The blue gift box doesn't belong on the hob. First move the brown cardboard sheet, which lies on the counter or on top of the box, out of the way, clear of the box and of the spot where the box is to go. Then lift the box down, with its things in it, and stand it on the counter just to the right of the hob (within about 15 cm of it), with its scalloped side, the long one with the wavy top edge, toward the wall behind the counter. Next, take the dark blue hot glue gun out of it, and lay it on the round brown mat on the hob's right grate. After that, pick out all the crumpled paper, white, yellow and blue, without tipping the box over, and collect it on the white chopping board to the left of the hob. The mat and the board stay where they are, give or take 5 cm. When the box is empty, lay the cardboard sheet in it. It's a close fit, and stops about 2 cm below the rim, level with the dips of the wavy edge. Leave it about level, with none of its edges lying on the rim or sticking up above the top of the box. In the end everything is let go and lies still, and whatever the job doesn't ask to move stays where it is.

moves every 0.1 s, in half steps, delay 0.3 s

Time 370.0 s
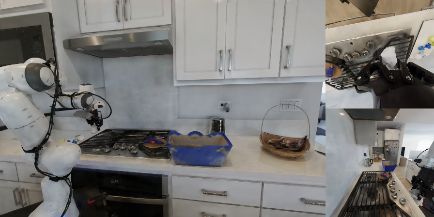C510 R371585534496595531405487529045e369495399

R339520563517418495490
R340520567515418496490
R342520568515418496490
R343522570515418496490
R353528570518420497490
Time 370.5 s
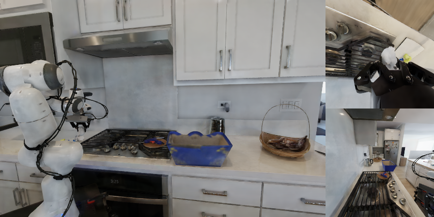C510 R340590541483593534403491476045e372494409

R363534569518420497490
R378554571514444498490
R387572575508468500490
R405588572507488502490
R421598568504494501490
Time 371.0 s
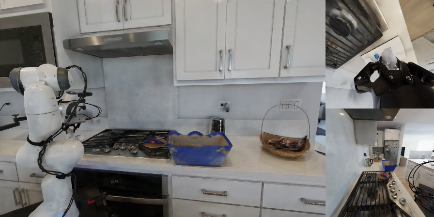C510 R314595549470591529428498431045e369495426

R446592555
R464578545
R476560535
R484546527506500500490
R487524520506500500490
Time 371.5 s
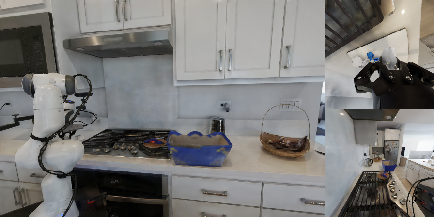C510 R300614557467591526435498424045e364501445

R488508518506500500490
R489496515506500500490
R489490515506500500490
R491490513506500500490
R491492513506500500490
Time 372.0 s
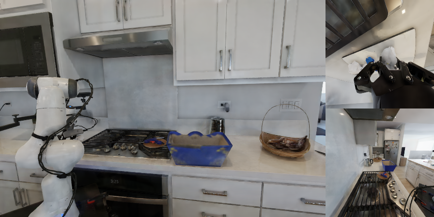C510 R299621559467591526434498425045e362505451

R492494508
R495498505
R497500503
hold
hold
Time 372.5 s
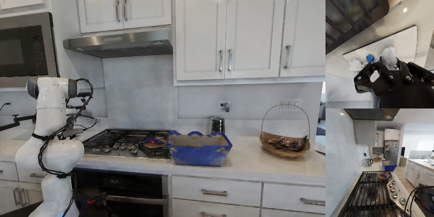C510 R298620560467590528435500424045e362505452

hold
hold
hold
R502500499500500500518
R502500499500500500518
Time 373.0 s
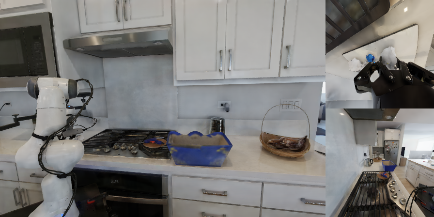C510 R298620560467590529435500424045e362505452

R502500499500500500518
R502500499500500500512
hold
hold
hold
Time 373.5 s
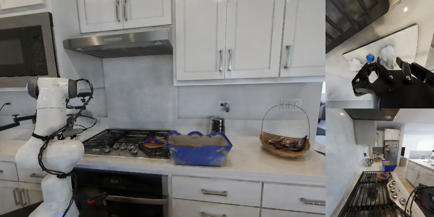C510 R298620560467590529434500424061e362505452

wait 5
R507482494
R513462488
R529422476
R544388462
R574382443496508499500
R598388431493518498500
R634414419491534496500
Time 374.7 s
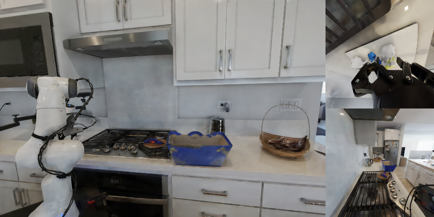C510 R299615561467589530434501425062e363503449

R659436413488544495500
R679452410486552493500
R687458410486554493500
R687458410486556493500
R685458410486558493500
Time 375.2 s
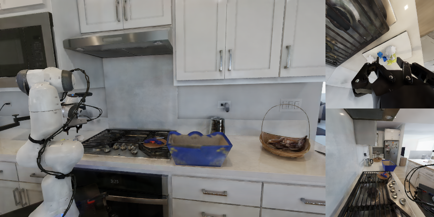C510 R321597554474591533421500439062e369496429

R683460411486556495500
R680460414488556495500
R679464418488554495500
R678466420488554495500
R676470423489550497500
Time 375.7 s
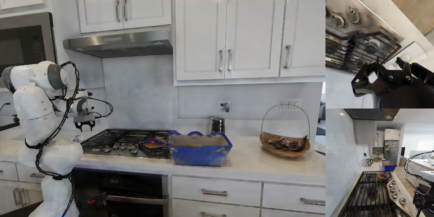C510 R353591545489594533406500467062e372494412

R675472425491546498500
R674474430492540500500
R672476432492538500500
R671478435492534502500
R668478439492534502500
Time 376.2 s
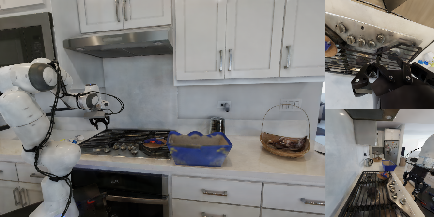C510 R388585534502595530400503499062e371494400

R667478444492532502500
R669476450492530502500
R670478455492530502500
R674482461492528502500
R674486463492528502500
